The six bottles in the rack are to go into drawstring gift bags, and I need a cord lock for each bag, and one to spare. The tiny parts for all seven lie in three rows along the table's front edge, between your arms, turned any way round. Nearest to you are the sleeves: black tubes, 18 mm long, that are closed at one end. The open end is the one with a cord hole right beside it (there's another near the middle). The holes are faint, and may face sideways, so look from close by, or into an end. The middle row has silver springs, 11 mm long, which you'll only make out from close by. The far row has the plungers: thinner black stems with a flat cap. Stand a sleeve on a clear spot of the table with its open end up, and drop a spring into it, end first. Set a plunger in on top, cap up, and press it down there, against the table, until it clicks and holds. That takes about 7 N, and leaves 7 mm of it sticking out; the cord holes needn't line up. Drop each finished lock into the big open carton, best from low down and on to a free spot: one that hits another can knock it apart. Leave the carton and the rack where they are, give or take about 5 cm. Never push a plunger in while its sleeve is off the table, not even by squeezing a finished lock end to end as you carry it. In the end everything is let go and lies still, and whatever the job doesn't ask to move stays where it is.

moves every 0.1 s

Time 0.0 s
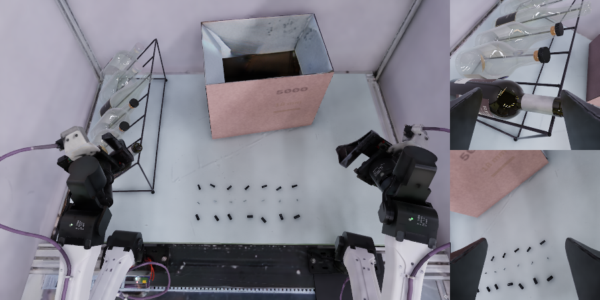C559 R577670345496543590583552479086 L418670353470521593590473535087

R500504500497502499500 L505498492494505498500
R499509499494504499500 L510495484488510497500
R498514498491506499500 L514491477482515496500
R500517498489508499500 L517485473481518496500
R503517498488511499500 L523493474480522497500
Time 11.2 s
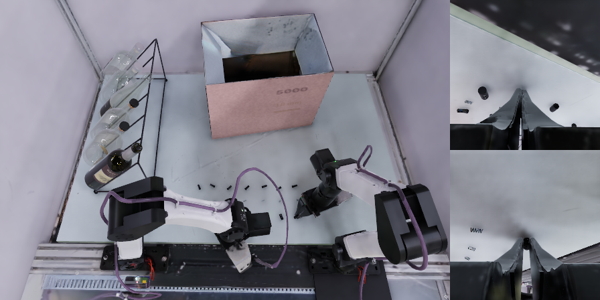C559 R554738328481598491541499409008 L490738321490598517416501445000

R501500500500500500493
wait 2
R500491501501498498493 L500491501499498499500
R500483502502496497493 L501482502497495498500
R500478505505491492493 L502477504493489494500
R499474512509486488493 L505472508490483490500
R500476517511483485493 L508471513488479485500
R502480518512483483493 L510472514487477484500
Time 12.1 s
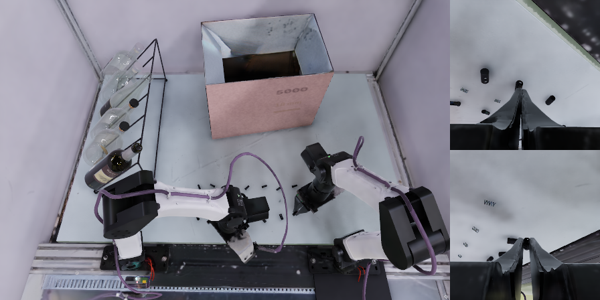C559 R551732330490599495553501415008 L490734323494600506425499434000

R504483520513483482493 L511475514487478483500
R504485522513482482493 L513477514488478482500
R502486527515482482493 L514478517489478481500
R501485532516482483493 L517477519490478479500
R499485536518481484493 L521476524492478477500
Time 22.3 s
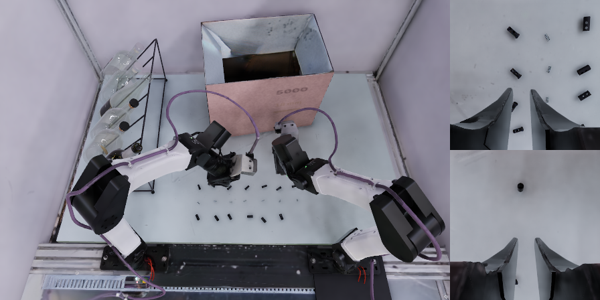C559 R541724371492567574599496514019 L498721350556583498493502400020

R501491482487524504500 L482509468501522522500
R501495481486524504500 L482508469502522522500
R500498480486524505500 L481508471503521521500
R499499480486524506500 L481508473504521521500
R498500481487523507500 L481509475505521521500
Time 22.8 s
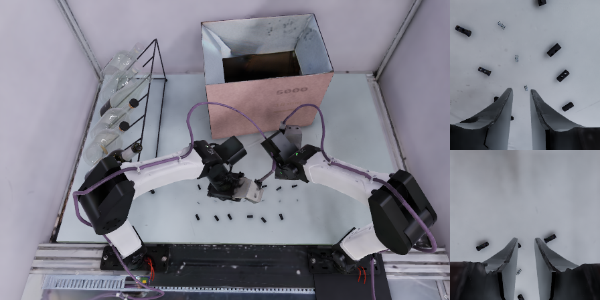C559 R544724359512584553599494488019 L496724338532594490464502407020

R495500482487523508500 L482508477506521521500
R492502482486522510500 L483508479507521520500
R490503482486522512500 L483507481508521520500
R489505484487522513500 L483508483510520519500
R489506486487522514500 L483509485510520519500
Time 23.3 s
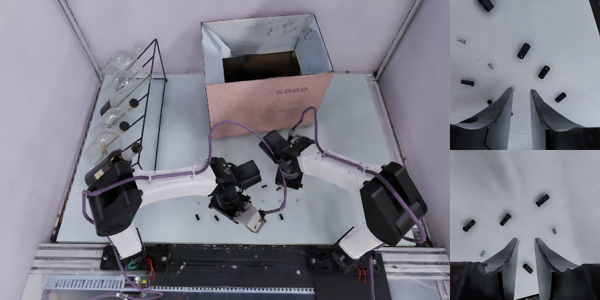C559 R545727349518594530594492468019 L494726330514599494443503418020

R488506490487522514500 L483510487511520518500
R486506494489521515500 L481512490511519518500
R485503499493516513500 L480511493509514516500
R484503502496514513500 L478512495508512515500
R485504505497513512500 L479512497507511514500
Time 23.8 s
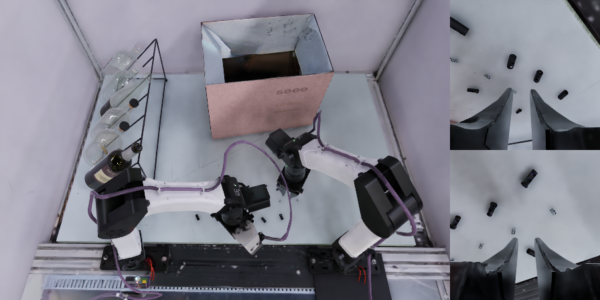C559 R545730343513599508586493450019 L495729325503600506426506433020

R486506506497513512500 L480512497507511514500
R488507506497512511500 L482513497507511513500
R488508505497511510500 L483513498506510512500
R489508505498509509500 L482511499505508511500
R490508505499507507500 L483509500504507510500
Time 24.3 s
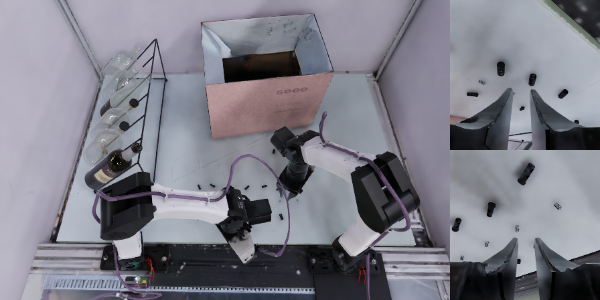C559 R544732342505600498579495439019 L493732324495599515418505442020

R491507506501505506500 L484507500503505509500
R492505508503504505500 L485506500502503508500
R492504509504503504500 L485505500501502507500
R493503510505503504500 L485505500500502507500
R492503511505503504500 L485505500500502507500
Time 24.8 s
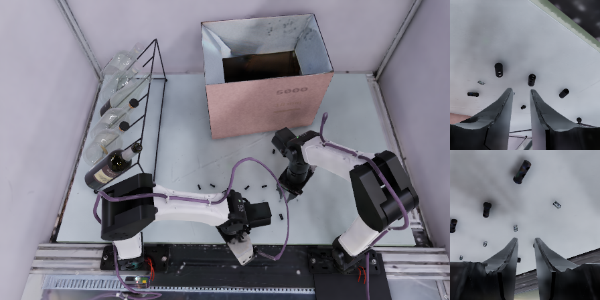C559 R544733341503600495578494438019 L492732324494598518417505444020

R493503511505502504500 L487504500500501506500
R493502511505502503500 L489502500500501505500
R494502509504501502500 L492501499499500504500
R496501506503501502500 L494500499
R498501503 L496500499
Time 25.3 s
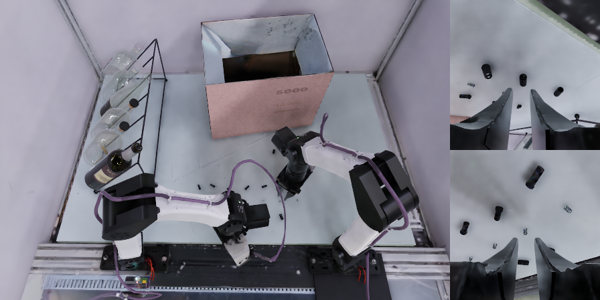C559 R542733343500600498577499436019 L489733324490598518416501446020

hold
hold
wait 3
R501503500 L502503500
R501506500 L501506500
R501509500 L502509500
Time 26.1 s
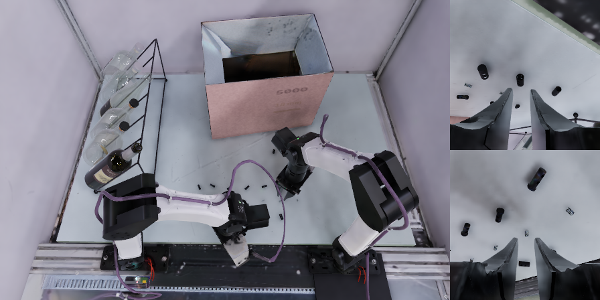C559 R542734343500600499577500436019 L489734324488598518416500446020

R500509501501499499500 L502510500
R500510502 L504510501
R500510502 L505510501
R501509502 L506509501501499497500
R501507502 L506507501501499497500
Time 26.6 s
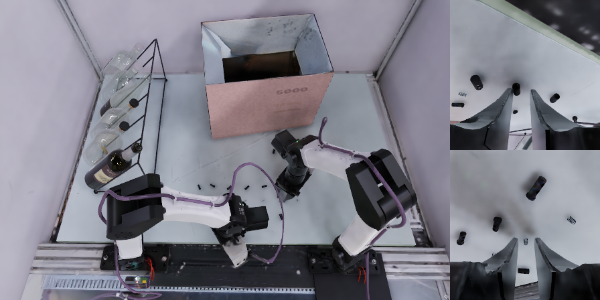C559 R542737343500600499577500436019 L488737324486598517416498446020

R501504503 L506504501501499497500
R501502503 L505504501
R501502502 L505502501
R501502501 L504502501
R502502501 L503501500
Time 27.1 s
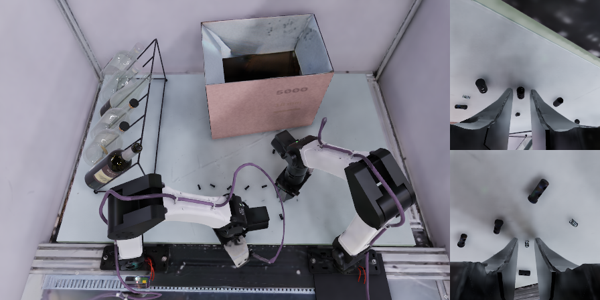C559 R542738343500600499577500436019 L489737324488598518416500446020

R502501501
R502501501
hold
hold
hold
